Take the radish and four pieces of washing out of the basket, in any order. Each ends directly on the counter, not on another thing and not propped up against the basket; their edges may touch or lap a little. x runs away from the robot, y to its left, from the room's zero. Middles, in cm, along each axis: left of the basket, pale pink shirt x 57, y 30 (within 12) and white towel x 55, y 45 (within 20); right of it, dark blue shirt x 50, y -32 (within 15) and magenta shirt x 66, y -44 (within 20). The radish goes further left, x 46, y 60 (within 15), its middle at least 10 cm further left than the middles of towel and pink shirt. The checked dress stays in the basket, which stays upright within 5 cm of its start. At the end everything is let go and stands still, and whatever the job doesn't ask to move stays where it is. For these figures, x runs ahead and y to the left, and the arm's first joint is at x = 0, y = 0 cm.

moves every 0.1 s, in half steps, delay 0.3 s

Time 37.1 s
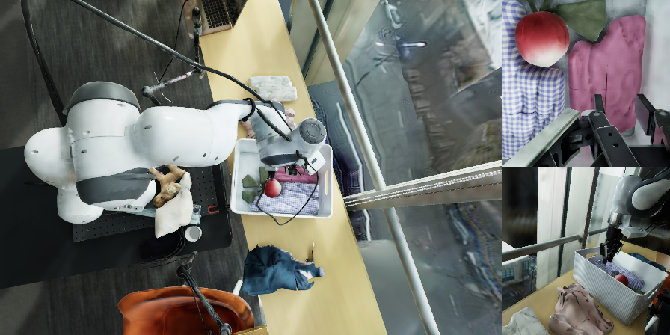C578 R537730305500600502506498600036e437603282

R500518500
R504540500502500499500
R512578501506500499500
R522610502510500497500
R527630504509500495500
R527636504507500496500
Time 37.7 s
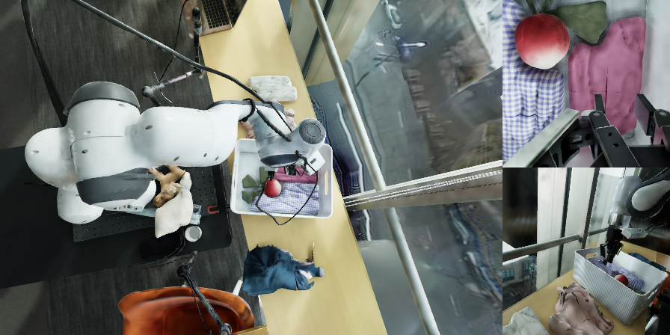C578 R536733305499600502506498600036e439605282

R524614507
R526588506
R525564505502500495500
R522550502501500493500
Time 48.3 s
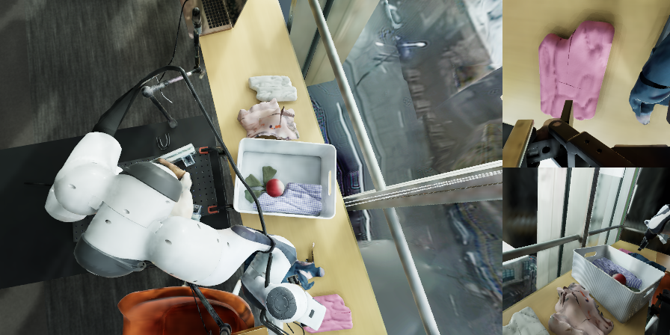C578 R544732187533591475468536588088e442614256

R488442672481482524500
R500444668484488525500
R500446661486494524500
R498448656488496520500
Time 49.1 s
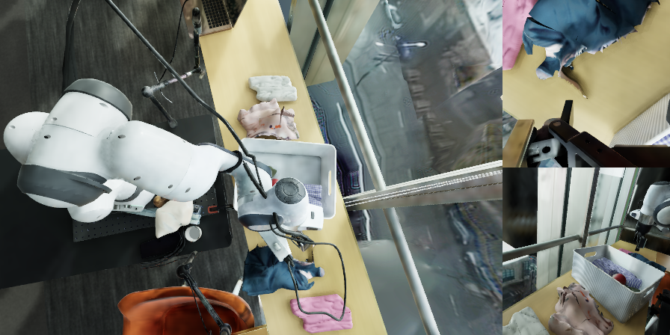C578 R536719240515593467441535573088e428597282

R478516653494500514500
R478530653497500515500
R484536638496502514500
R492542625497502511500
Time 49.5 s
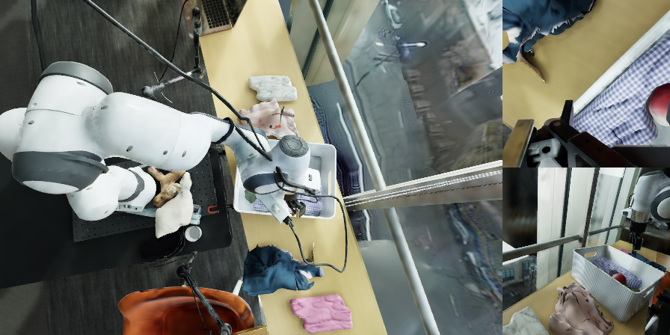C578 R529719268505594466436529571088e424595288

R505538593498504508500
R515532569498504505500
R525520539496506502500
R530508518496506500500
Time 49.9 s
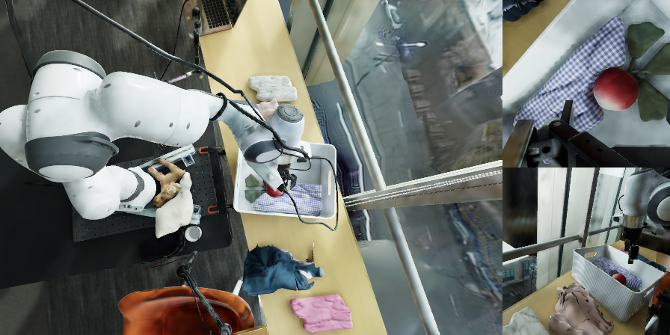C578 R521724288498594467433523570088e424596293

R531502511496504497500
R530500509496504497500
R530500509496504497500
R530500509496504497500
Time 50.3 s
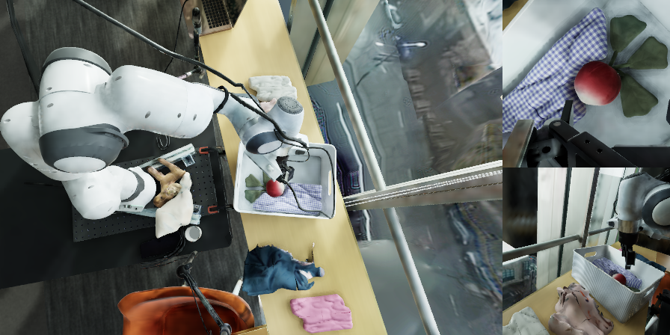C578 R521727292496594467432522570088e426598295

R528500510
R522502506
R514502504
R506500499
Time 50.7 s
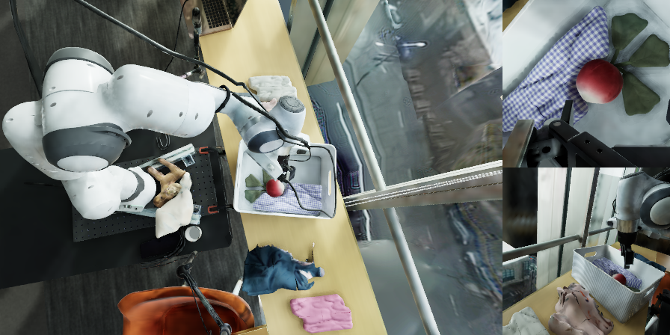C578 R522727292496594466433523571088e427599296

R503498496
R498496496
R496496497
R496496500
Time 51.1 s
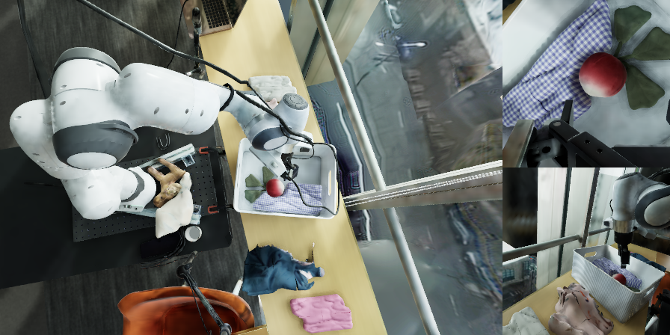C578 R525727293496594465434524571088e429600297

R496496502
R496496502
R496496500
R496496500
R497496499
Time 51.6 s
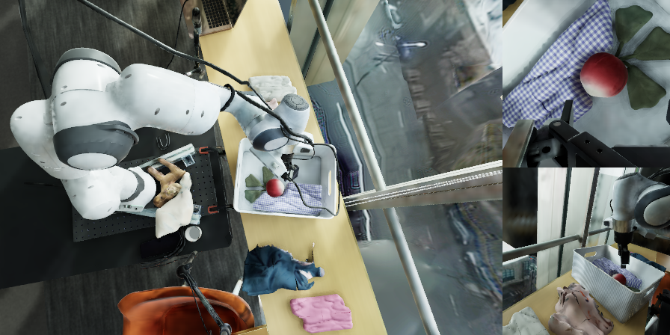C578 R525727293496594465434524571088e429600297

R497504495498508496500
R498510492494516494500
R501524486489530488500
R505536479484538483500
R509550475478548480500
R513558470472554478500
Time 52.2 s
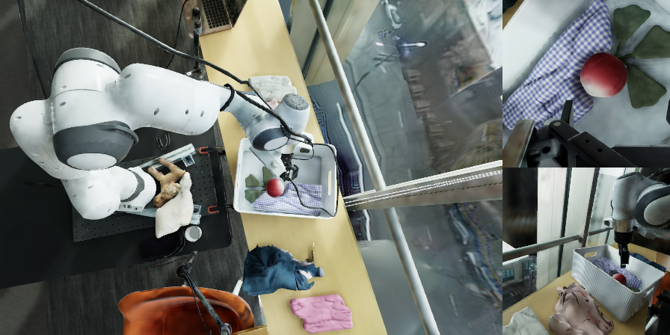C578 R525727293496594465438525575088e429600297

R521560471472556477500
R526558472469558476500
R527578470474540482500
R529600469481522490500
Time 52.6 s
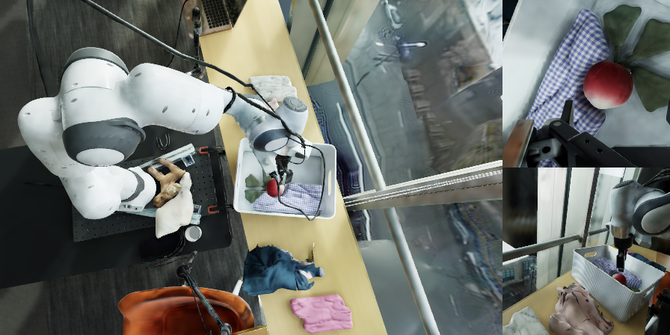C578 R523733290494591460461535585088e432603300

R524602469487510493500
R526596472492504493500
R526580472496500493500
R524564473496500493500
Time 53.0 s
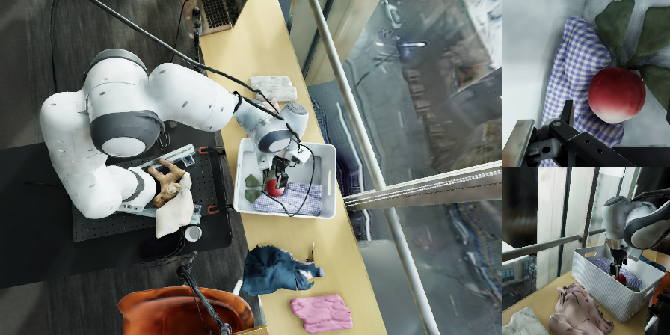C578 R523745287490587452482545587088e438611305

R522552474499498494500
R522548477499498494500
R522536481499498494460
R521526489499498494460
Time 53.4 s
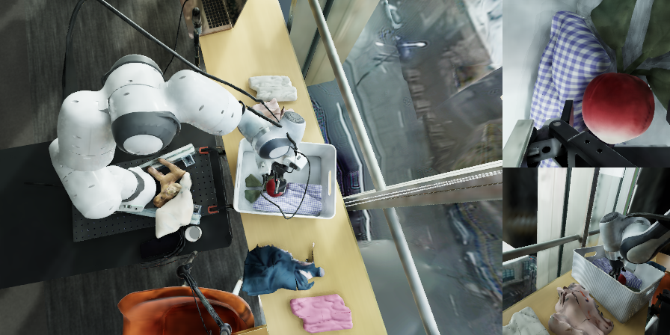C578 R523755283489586451483547587088e443617308

R521518493499498494460
R522514495499498494460
R520514496499498494460
R520514494499498494460
